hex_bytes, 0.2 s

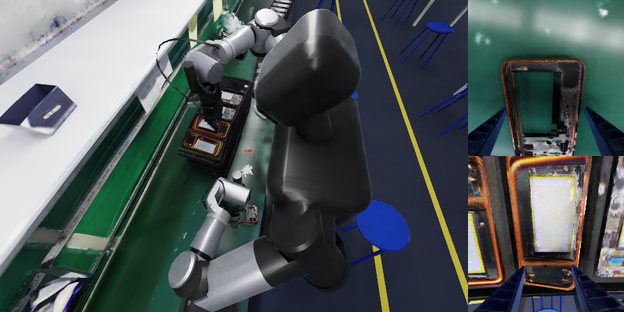R -76 624 545, 1 100 2, 31 -2 95, 56. L 3 861 209, 0 100 0, 1 0 100, 96. Camera 884, 0 86 52, 100 0 0

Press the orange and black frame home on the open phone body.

7FE7FF80E8008008007888008008008008008000FA
